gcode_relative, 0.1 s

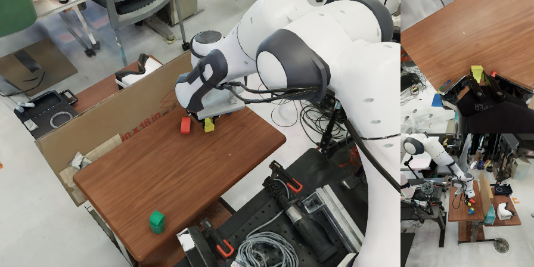R 621 -91 37, -2 0 -100, 35 94 -1, 29. Camera 52 404 972, 47 -38 -79, -63 -77 0

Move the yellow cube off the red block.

G91 G1 X-0.8 Y-0.4 Z-3.0 A0.0 B0.0 C-0.3 S0.0
